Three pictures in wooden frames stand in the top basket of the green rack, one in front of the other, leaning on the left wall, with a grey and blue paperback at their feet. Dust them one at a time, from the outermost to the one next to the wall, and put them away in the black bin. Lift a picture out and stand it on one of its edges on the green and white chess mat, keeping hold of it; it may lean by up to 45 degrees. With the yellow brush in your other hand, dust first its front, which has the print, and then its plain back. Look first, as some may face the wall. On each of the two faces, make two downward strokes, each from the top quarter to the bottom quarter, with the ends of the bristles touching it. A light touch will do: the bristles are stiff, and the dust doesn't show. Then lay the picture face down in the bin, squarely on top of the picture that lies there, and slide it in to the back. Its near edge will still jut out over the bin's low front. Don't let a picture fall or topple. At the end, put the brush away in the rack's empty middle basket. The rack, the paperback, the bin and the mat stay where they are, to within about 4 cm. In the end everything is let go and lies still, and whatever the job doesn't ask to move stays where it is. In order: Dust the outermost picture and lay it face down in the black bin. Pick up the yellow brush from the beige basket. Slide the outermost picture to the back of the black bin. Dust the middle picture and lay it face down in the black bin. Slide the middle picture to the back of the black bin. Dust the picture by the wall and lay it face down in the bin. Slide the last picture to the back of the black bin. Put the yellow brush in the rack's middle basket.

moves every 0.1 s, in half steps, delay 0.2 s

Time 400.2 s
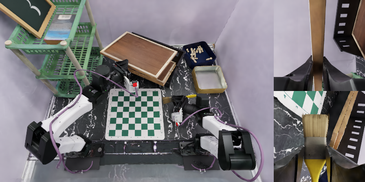C560 R548720363421542544474411538037 L488662386569516570494599484014

L501554538511490494490
L502558540511490494490
L500542532512492493490
L501552534509492495490
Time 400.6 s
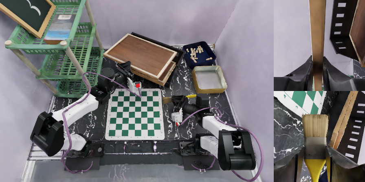C560 R548720363421542544474411538037 L491672393568513572495599487014

L501556534506492499490
L503562539506492499490
L498550529506492499490
L497558527503492501490
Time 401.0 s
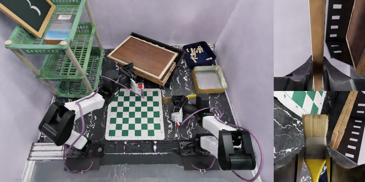C560 R548720363421542544474411538037 L494680397568513572495599487014

L495558528503492501490
L498566533503492501490
L495556528501492502490
L493558529499492503490
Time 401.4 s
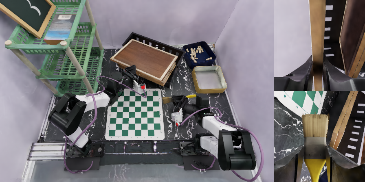C560 R548720363421542544474411538037 L496691401568515572494599485014

L494550531501492502490
L495532532506492499490
L495530532506492499490
L497522531506492499490
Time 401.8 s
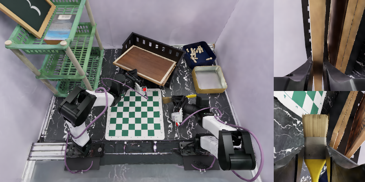C560 R548720363421542544474411538037 L498704404567521571491597479014

L494512526508492498490
L490508524506492499490
L483522511500494504540
L480534504493494508540
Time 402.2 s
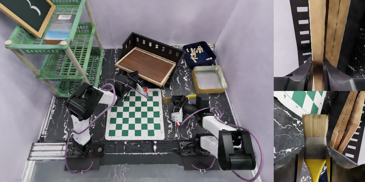C560 R548720363421542544474411538037 L499710407567522571490597479016

L476548497488494511540
L470582487477494520523
L465592478473494522519
L461592471471494523512
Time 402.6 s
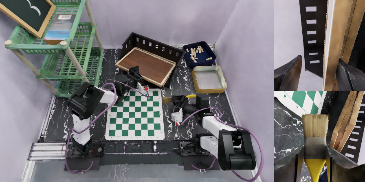C560 R548720363421542544474411538037 L500706408567516573494599484067

L450584447471494523500
L438578425473494522500
L441570430475494521500
L452554446479494516500
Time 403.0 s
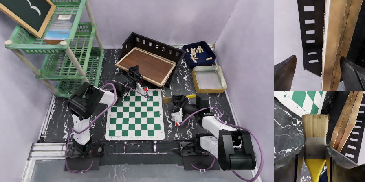C560 R548720363421542544474411538037 L497708403567519572492598481073

L465550465483494514500
L483564461481494515460
L496568456481494515460
L506566458483494514460
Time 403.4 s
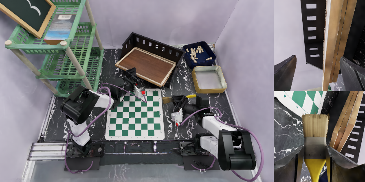C560 R548720363421542545474411538037 L495704401566516573493599484049

L506566458483494514474
L499572464483494514479
L489578472479492516490
L484584475477492517500
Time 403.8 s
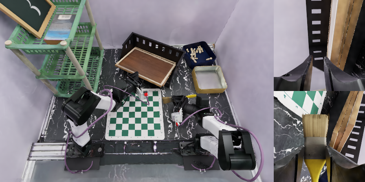C560 R548720363421542545474411538037 L500701398567512573495599488010

L482582480476492515500
L483576486480492513500
L480580488478494514500
L482586487476494515500
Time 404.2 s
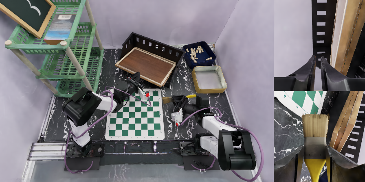C560 R548720363421542545474411538037 L501699397567508574497600492010

L481592486474494519500
L481596486472494520500
L481596486472494520500
L481596486472496520500
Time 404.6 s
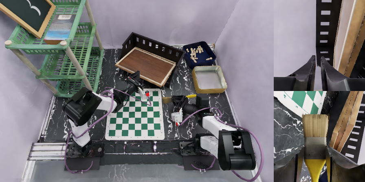C560 R548720363421542545474411538037 L501698397567505574499600494010

L482594485472496520500
L485584485474498519500
L490564490480498513500
L494542494485500510500
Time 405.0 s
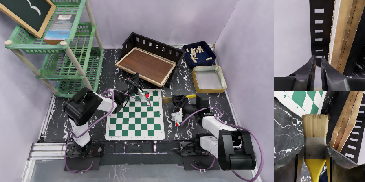C560 R548720363421542545474411538037 L500704396565513575495599487010

L498526496492500507500
L499514498495500503500
L500504500
hold
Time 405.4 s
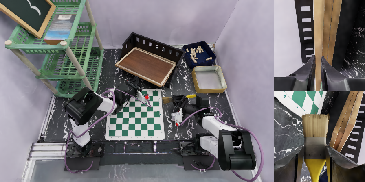C560 R548720363421542545474411538037 L499710396564520574491598481010

hold
hold
L502496499
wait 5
L516498505
L532500508500502500500
L538502523
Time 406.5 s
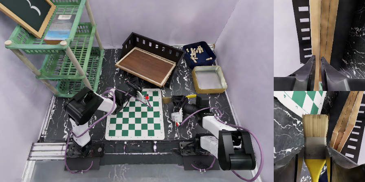C560 R548720363421542545474411538037 L499710395564521574491598481010

L537494539
L532492558
L530500563
L524500555
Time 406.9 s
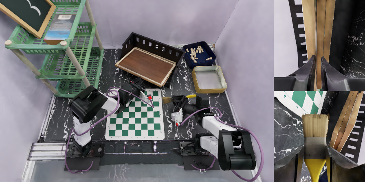C560 R548720363421542545474411538037 L505712398565521573490598481010

L514496545
L503492530
L501490522
L492482507
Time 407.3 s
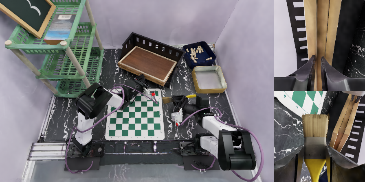C560 R548720363421542545474411538037 L508714403565521573491598481010

L484476493
L477464483501498497540
L471450473499498494540
L471428473497498486540
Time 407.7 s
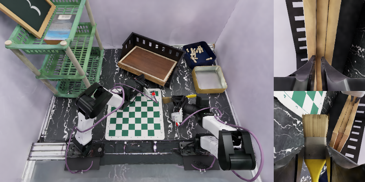C560 R548720363421542545474411538037 L507715402564523573489597479020

L472414474496500480522
L472416474492500477518
L468426472488502475507
L467434473483502473500
